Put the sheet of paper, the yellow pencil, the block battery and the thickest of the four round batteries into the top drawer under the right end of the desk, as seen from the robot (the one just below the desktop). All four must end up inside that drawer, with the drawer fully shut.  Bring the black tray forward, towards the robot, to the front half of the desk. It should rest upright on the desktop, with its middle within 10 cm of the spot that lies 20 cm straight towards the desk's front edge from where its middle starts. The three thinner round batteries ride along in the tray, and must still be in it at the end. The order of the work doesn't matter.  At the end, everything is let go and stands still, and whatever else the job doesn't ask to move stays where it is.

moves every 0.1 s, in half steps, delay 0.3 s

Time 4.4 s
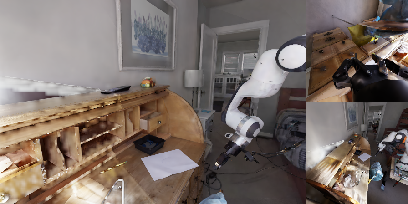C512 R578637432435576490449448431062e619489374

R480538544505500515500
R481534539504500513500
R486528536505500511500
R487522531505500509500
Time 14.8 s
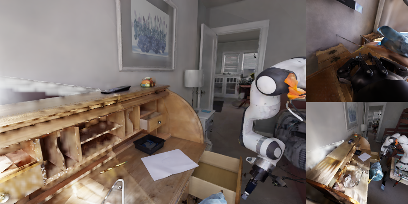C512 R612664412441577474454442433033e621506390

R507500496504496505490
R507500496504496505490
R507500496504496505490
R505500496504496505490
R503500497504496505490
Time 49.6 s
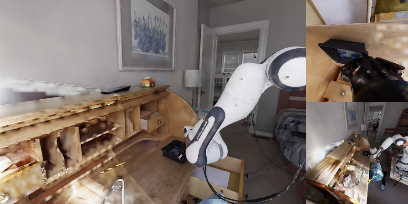C512 R531627446471580552439526425007e595499358

R506500498
hold
hold
hold
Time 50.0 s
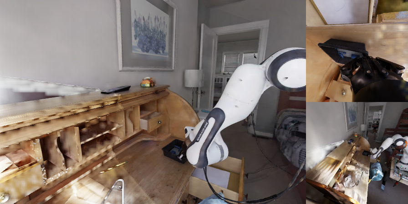C512 R532628447471579553438527426007e595499359

R499498498500500500533
R500498500500500500533
R499498498499500498531
R501502498498500499521
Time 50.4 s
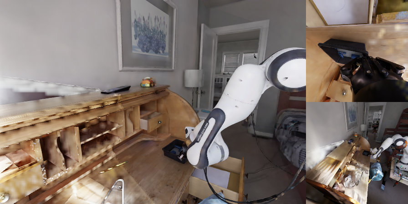C512 R532627447471579554438527427014e595499359

R501502498498500499512
R503502497
R503502497
R503502497
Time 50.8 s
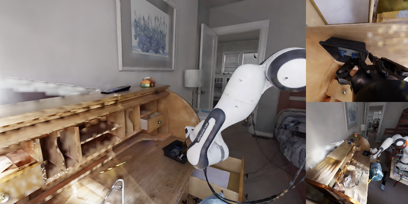C512 R532627447471579554438527427040e595499359

R503502497
hold
hold
hold
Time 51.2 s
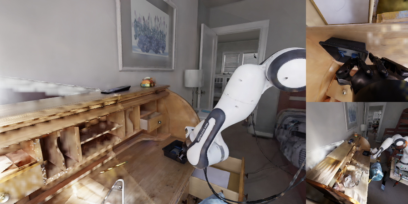C512 R532627447471579554438527427040e595499359

hold
R499488496497502497500
R498478494496502493500
R493446492491506486500
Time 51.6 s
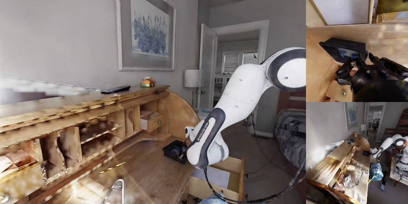C512 R532627447471580553438527426040e594498357

R486418488488508481500
R482424518484510476487
R482442550484512476487
R490472576488512474490
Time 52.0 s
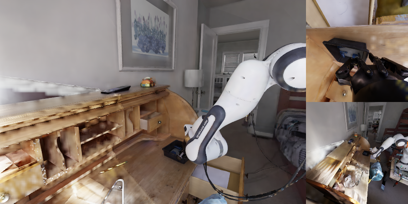C512 R534623446479584550438528426040e593496350

R499498605491510471500
R498514618493508469500
R492524617493508471500
R485526601497506476500
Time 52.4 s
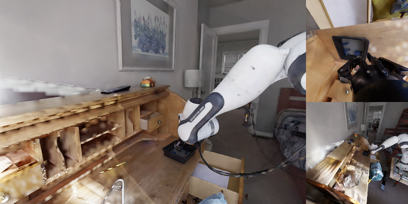C512 R534613451492591540437526427027e591496341

R482526591497504478500
R480526579496502480500
R477524570497502482500
R478522563498500486500
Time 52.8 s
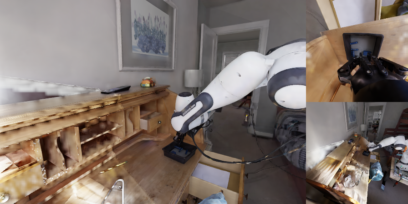C512 R536613463505594534437530428027e587503347

R478522557498500488500
R479524548499498490500
R479524542500498492500
R478524538500498492500
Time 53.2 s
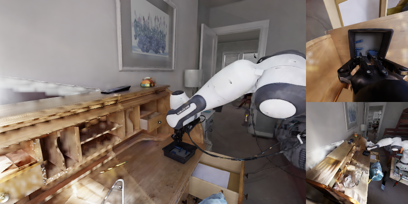C512 R537613471513594531438532429027e585510353

R479524534500498494500
R479524534498498494500
R480526529
R480526523
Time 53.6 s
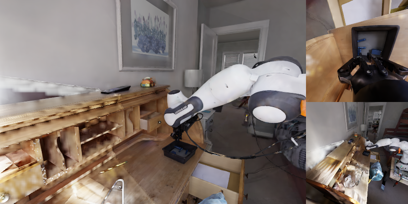C512 R537613475517594529438534429027e585514357

R478526517
R478528511
R478526509
R480526508
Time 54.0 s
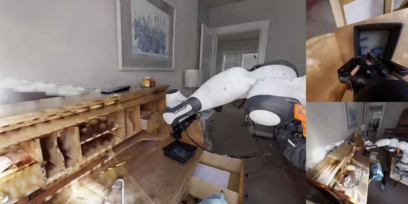C512 R537613477519594529438534429027e585516359

R482522510
R486514509
R492506507
R495500504
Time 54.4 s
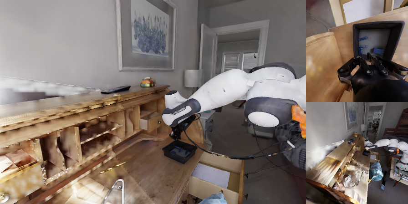C512 R536616477519594529439534428027e585518361

R498496501
R499496498
R501498496
R503498495
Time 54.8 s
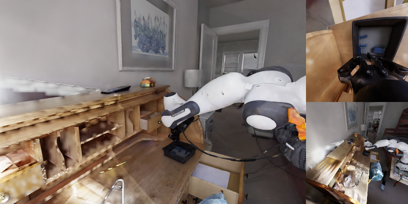C512 R534617479518594529440534428027e584520362

R503498495
R503498495
R503498495
R503498495
R503498495
R504504499
R502510501502500499500
R505526509
R503542518506498498500
R502556529510498497500
R503564537512496498500
R500562540512496498500
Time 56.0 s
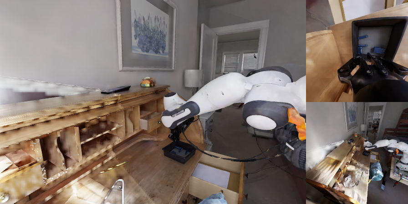C512 R535618478519594529440534428027e584521362

R497554539511496501500
R494542535509496501500
R491528532507496502500
R492524528507498502500
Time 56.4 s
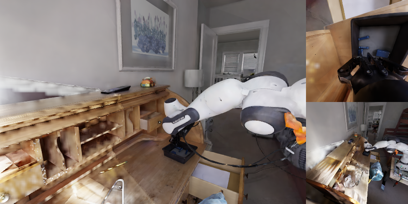C512 R537627481520593532441538429027e584526364

R491522526505498503500
R491522526
R493524525
R493524525505498503500
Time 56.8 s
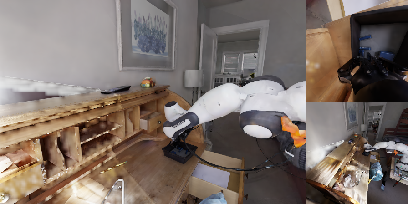C512 R537630482520592533441538429027e584528365

R493524525505498503500
R491520524504498501500
R490516522504498501500
R489512520504496501500
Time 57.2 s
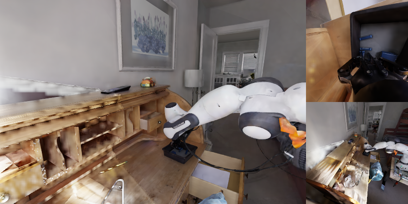C512 R537632483520592533441538429027e584530366

R490510516
R492508515
R492508515
R494508514
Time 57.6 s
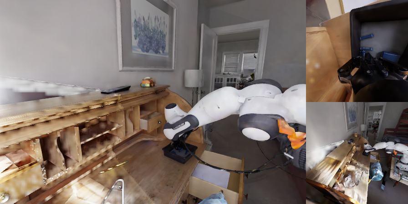C512 R537633484520592533441538429027e584531367

R497508511
R498508507
R501508502
R502508499
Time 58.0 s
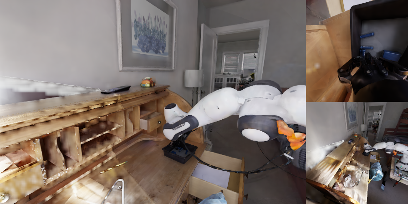C512 R536633485519592534442539429027e584532367

R502508499
R502508499
R502508499
R502508499
R502508499
R502508499
R501508498
R501508498
R501508498500500500473
R501508498500500500473
R503506497500500500477
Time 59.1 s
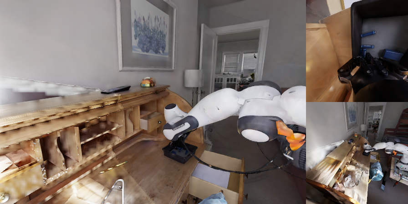C512 R536633486519592535442539429025e584532368

R503504497500502500486
R503504497500502500486
R503504497500502500486
R503504497
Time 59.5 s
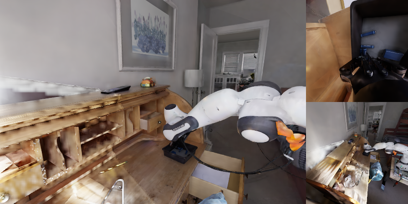C512 R536634486519592535442539429014e584532368

R503504497
R503504497
R503504497
R505496494
R503490491
R500468481
R500448473
R498418459
R499392448
R529388443494498502490
R562396441489496504490
R566424450486496502490
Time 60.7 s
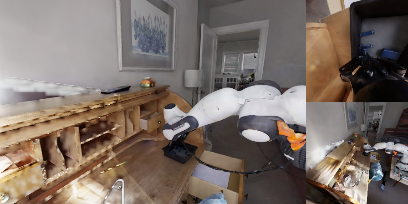C512 R534629484519591537443540428014e584529366

R586446455484490503490
R593460457482486503490
R603470454481484506490
R578474453483486505490
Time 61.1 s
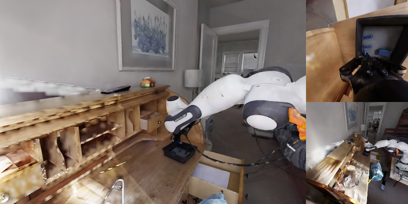C512 R540619482517592534443538427014e585518362

R575474452481486508490
R577474451480484510490
R588476452478482511490
R571476457482486510490
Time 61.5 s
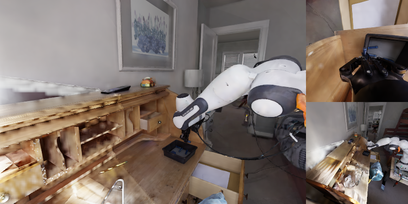C512 R554619480516594530449534421014e590509362

R572478455483486512490
R573484452481484512490
R583490449481484512490
R564486455483486512490
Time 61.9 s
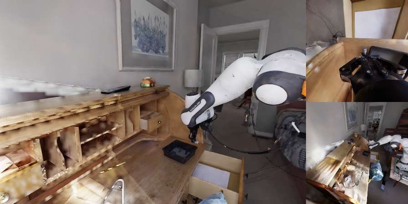C512 R565619479514596525452529417014e595503363

R564488455485488511490
R565492453483486514490
R575500452483484514490
R556496458485488513490
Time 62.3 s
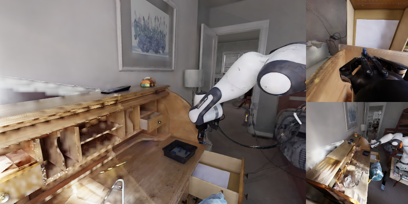C512 R577620477511597519457522412014e600498366

R554506458485488513490
R550518458485486513490
R544522459487488512490
R538538465489488512490
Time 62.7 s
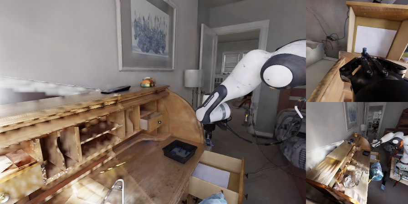C512 R588623474509599514462516409014e605495369

R528552468489488512490
R519556473490490509490
R511568480492492509490
R502578485494492506490
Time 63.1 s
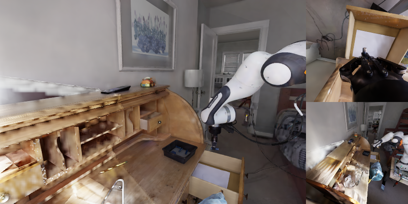C512 R596632471505600508467509406014e609496374

R495584491494492506490
R491562497495494506490
R490562501495494506490
R490566503496492507490
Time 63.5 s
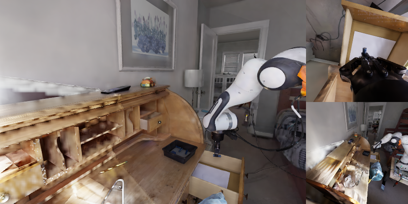C512 R598643468504600504469505405014e609501378

R490572503496492507490
R493556504495494506490
R494552506497494505490
R490542507497496505490
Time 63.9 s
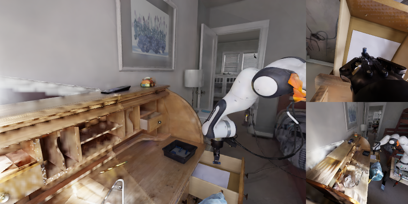C512 R598656467503600502472502404014e609509384

R487536506498496507490
R489530505500496506490
R489518505500496506490
R491512505
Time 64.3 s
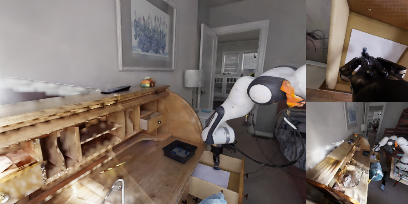C512 R598664468503600500473501404014e609515387

R490508503
R490506503
R490506503
R492506502
